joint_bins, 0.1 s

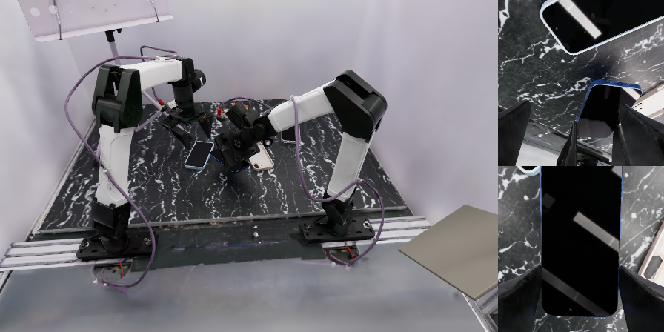R joints 50 88 50 -10 8 12, 257 -26 75, 53 41 -75, 58 -81 -3, 72. L joints -28 117 104 -77 0 -75, 323 92 117, -1 0 -100, 72 -69 0, 84. Camera -503 -10 719, 75 -6 -66, -9 -100 0

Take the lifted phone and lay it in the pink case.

123 128 127 127 130 129 165 134 125 126 128 128 128 254
